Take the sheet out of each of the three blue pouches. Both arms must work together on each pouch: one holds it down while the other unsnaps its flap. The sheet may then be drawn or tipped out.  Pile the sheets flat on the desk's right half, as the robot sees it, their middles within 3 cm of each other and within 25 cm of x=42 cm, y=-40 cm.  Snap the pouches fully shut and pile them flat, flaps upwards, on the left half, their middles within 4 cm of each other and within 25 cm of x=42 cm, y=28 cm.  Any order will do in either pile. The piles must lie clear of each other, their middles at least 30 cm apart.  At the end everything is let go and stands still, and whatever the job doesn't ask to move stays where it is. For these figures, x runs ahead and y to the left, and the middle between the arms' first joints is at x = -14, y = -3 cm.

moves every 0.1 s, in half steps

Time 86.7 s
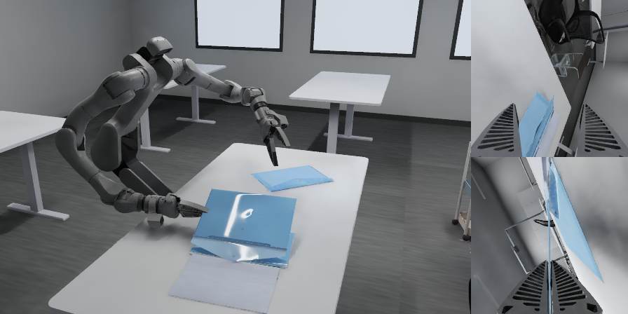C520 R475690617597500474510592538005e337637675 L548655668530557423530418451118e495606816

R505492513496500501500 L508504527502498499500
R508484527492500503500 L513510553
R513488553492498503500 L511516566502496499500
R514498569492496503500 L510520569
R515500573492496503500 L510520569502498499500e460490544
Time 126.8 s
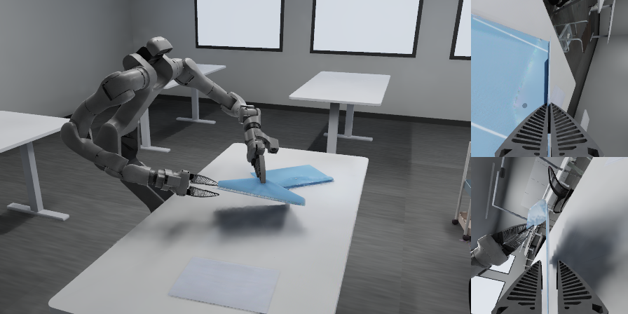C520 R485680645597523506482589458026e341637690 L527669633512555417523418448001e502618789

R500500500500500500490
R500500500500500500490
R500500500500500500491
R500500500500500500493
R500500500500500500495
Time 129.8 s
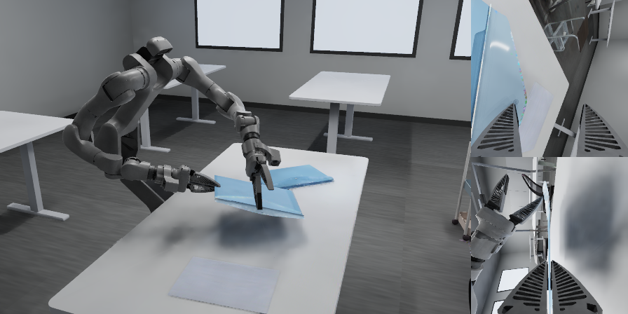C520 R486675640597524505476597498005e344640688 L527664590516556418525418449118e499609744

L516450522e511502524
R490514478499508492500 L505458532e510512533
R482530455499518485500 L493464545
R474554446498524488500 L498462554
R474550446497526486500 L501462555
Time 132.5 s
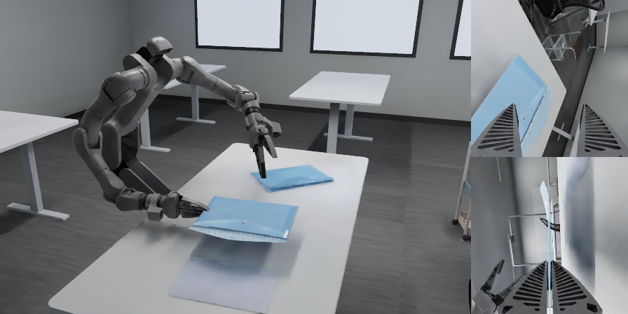C520 R476689617596500471503600508005e351643696 L532650623521556420525418449118e508606776

R501504502523500494500
R501502502508500497500
hold
R503498501504498499500
Re495500491
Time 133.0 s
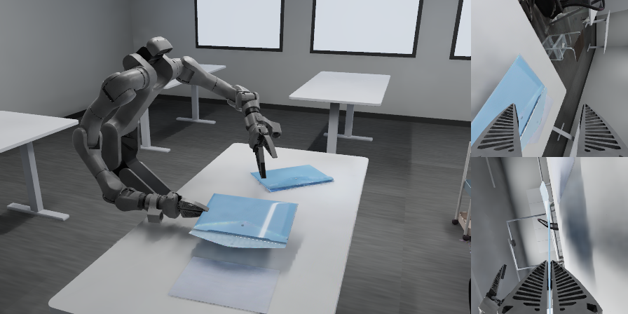C520 R476689618596500472505599516005e351643695 L532650623521556420525418449118e508606776

R502500499504500499500
hold
R500502500504500501500
hold
R501498502506500498500
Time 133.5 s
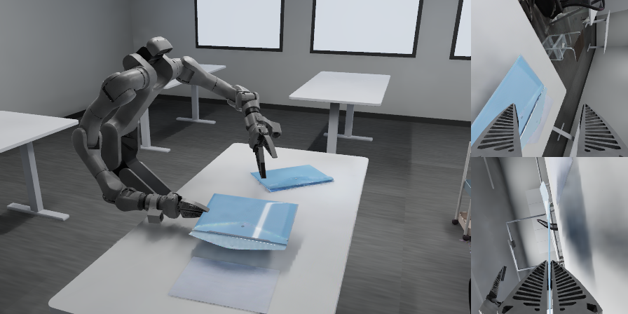C520 R476689617596500471506598519005e351643695 L532650623521556420525418449118e508606776

R501498502515500495500
R501502502523498494500
R501504502527498492500
R502500499527500492500
R502500499516500496500
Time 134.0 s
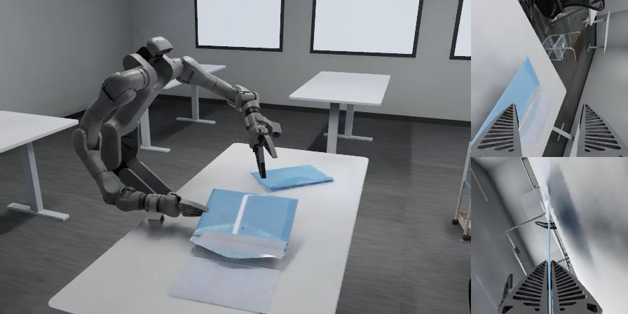C520 R476690617596500471511592537005e351644694 L532650623521556420525418449118e508606776

hold
hold
hold
hold
hold
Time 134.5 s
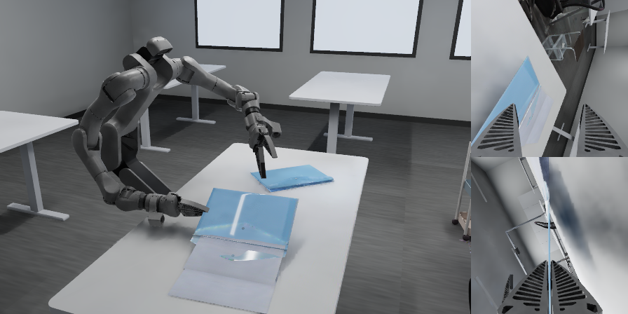C520 R476689617596500471511592538005e351644694 L532650623521556420525418449118e508606776

hold
hold
hold
hold
hold
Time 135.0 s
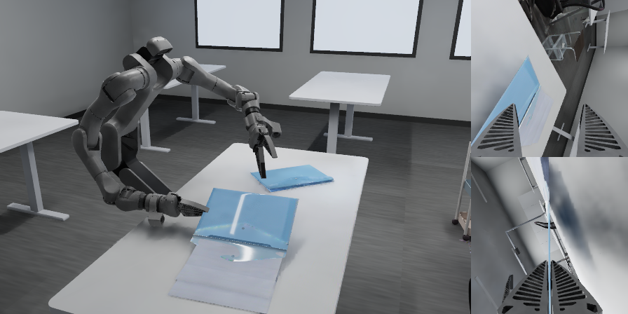C520 R476689617596500471511592539005e351644694 L532650623521556420525418449118e508606776

hold
hold
hold
hold
R503498509
R505496520
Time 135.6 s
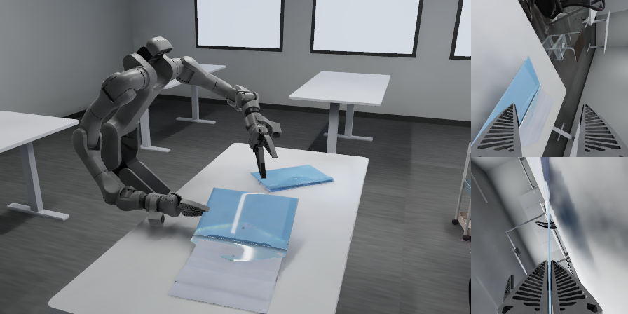C520 R476689618596500471512591539005e351644694 L532650623521556420525418449118e508606776

R507496525502498499500
R504500524
R504500522
R502502516
R501506515
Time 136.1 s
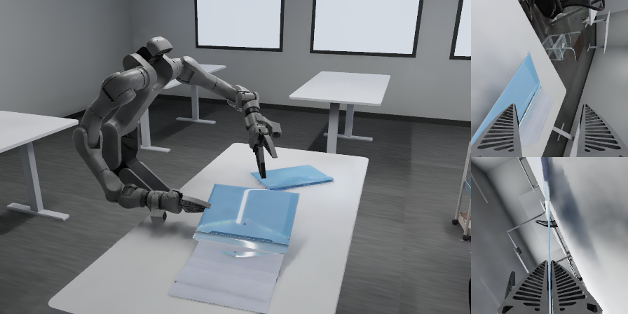C520 R477687621596499471513591540005e351643697 L532650623521556420525418449118e508606776

R502506518501500502500e488490502
R503504520e485490501
R501502515
R501500508
R500500506
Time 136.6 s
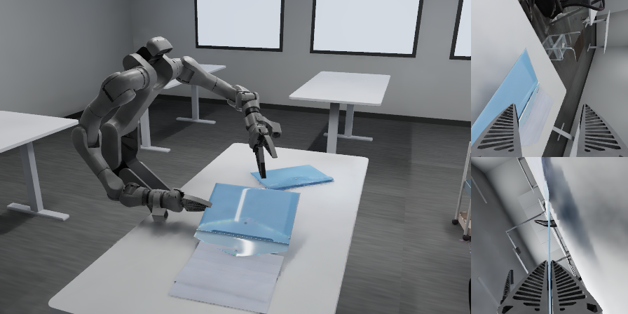C520 R478687624596500471513590541005e349641697 L532650623521556420525418449118e508606776

R498502505
R498502505
R499502504
R499502504
R499502504
R499502504
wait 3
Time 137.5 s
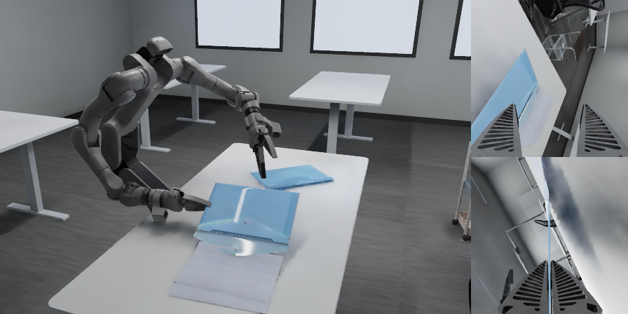C520 R478687624596500471512591541005e349641697 L532650623521556420525418449118e508606776

hold
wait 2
R499504492492500503500
R496508484487500505500
R492506471491500503500
R491502463
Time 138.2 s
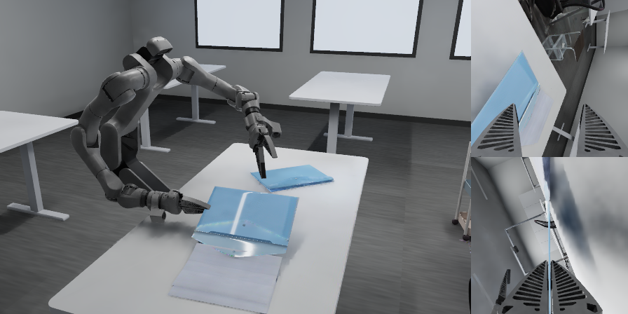C520 R476689621596501471509593535005e349642696 L532650623521556420525418449118e508606776

R492498460
R493494458
R492494458
R491494457
R499490485 L508504529e501494527
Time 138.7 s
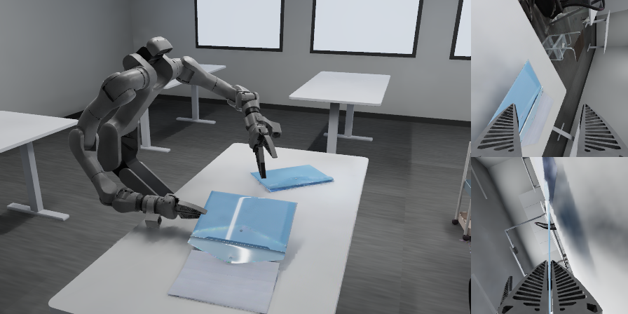C520 R474689613596501472509594534005e348643690 L532650623521556420525418449118e508606777

R510484516 L516508556502498499500e497498552
R516486545499498498500 L520512569502496499500
R515494560 L517514570
R518498563496496501500 L517516572502496499500
R522498562494494502500 L517516570
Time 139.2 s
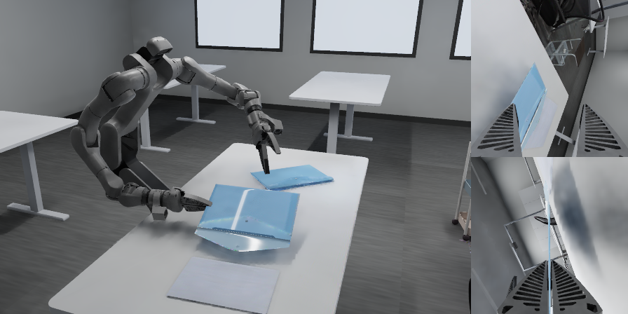C520 R479687626597500475508594533005e348641696 L537652640524556421526418450118e506606792

R530498559492488501500 L517514570502496499500
R535498557490484501500 L517514572
R547498553487480500500 L515516571502496499500
R554496551487476500500 L517516570e470506559
R558496549485472501500 L515516571502496499500e468506558
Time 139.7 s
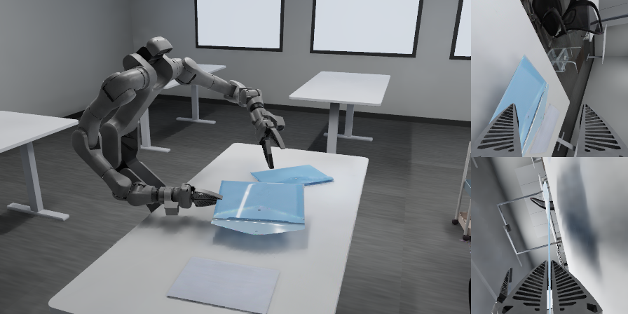C520 R489687641600500491502597524005e350644693 L543653657528556422527418450118e501604807

R558498549484472502500 L511526573
R560498549485472501500 L513520572503498501500
R558498549485472501500 L515516571503496501500
R557496552485474501500 L515516571e462494550
R555496553486476503500 L515516571502498499500e460494548
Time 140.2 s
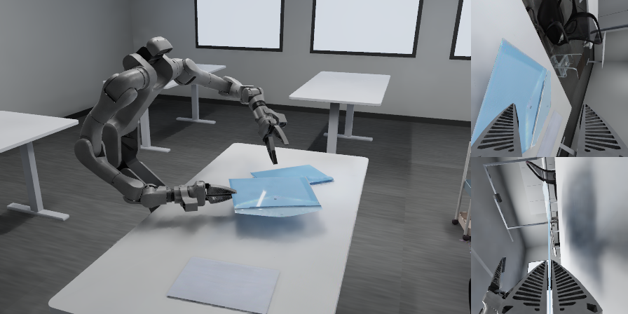C520 R503687654599503514496599511005e356650682 L548655675531556423528418451118e493601821

R551498554488478502500 L507532572503498501500
R549494555487480500500 L508526571503496501500
R544496559490482501500 L513520572
R542496559492484501500 L513516572504498499500e460482538
R539494562492486501500 L518516574504496499500e457486534
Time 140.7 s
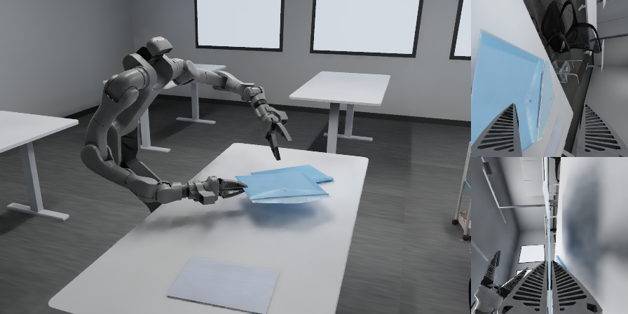C520 R514688670595507530493600501005e363654677 L553657692535556425528417451118e483594831

R537494561492488501500 L503538573504496505500
R533494563494492502500 L507532574
R532494561496496501500 L516522575504496501500
R529494562 L518518574e467466520
R527494563498498501500 L515516573502496499500e467472516
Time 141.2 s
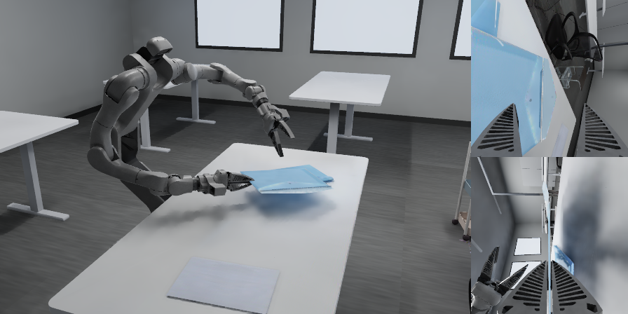C520 R520688688593510535491600497005e367654682 L559658709539556427528417451118e475586837

R523494564 L501542574502496506500
R522494562499500503500 L499546575504498505500
R522496562 L497550575505498507500
R521496565e511490549 L494556579505496507500e464530519
R519498565501502502500e511488549 L498550577504496505500e459554523
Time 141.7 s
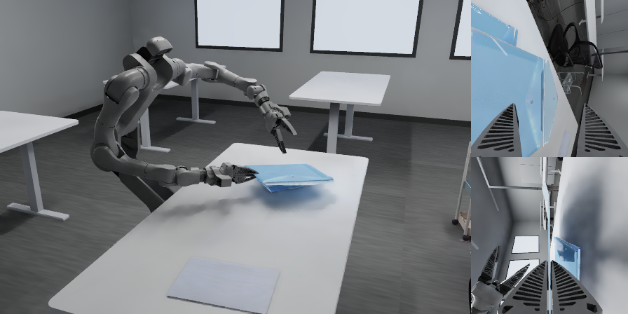C520 R526687706593511536490599496005e369653692 L563662727542557429529418451118e467586841

R519498565 L499548575503496508500
R518502563499502503500 L508528571
R518506563 L513520572503496501500e464558513
R517506566499500504500 L513522572e462568512
R518508562 L515508560497496499500
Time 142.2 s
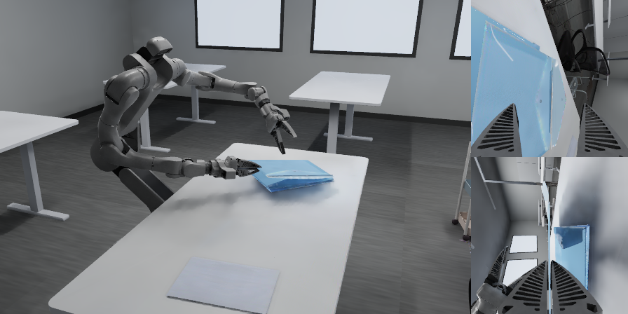C520 R530687724592514536487599495005e371650701 L566668745543559431532419450118e459598844

R513504536 L514502540
R510506522 L506510534
R510510522 L507508538500498500500e485532501
R511508524501500502500e503506490 L507508538e483536500
R509506518e502508487 L508502527
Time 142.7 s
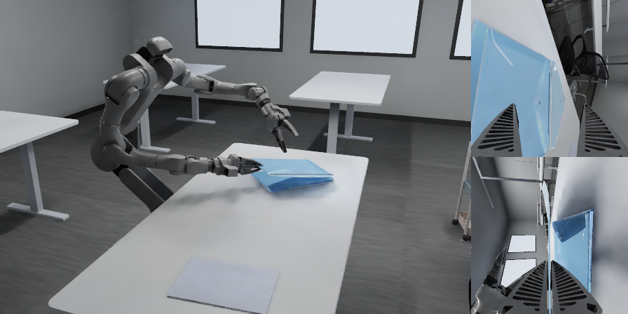C520 R532689731592515535486599494005e373649704 L568670754544559432533419452118e456603845

R506506504 L506500517
R505506507 L503498508
R504506511
R506506511 Le495516498
R505506509 Le495518498
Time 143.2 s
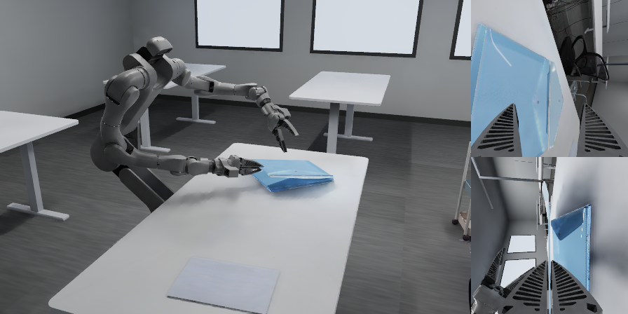C520 R533691734592515535486599495005e373650703 L568670755544559432533419452118e455604844

R505506509e502506487
R505506509e501508485
R506508504
R504506505
hold
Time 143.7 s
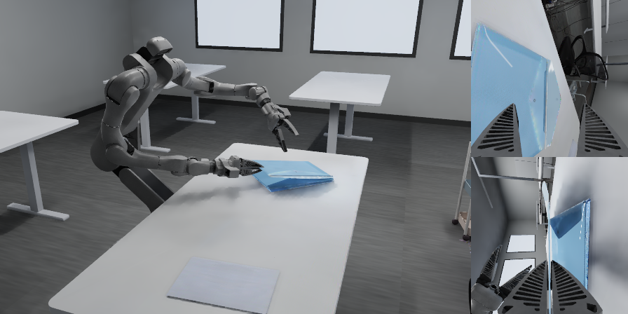C520 R533692736592515535486599494005e374651702 L569669755544558432533419452118e455605844

R504498499
R504496499
R504498499
hold
hold
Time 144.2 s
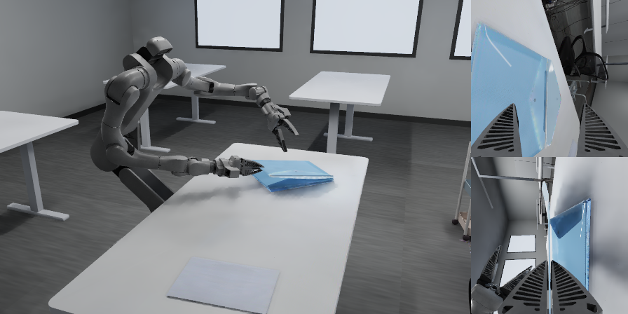C520 R534692736592515535486599494005e374651702 L569669755544558432533419451118e455606844

hold
hold
hold
R500496500496500508540 L500512500
R500494500493500515540 L500524500
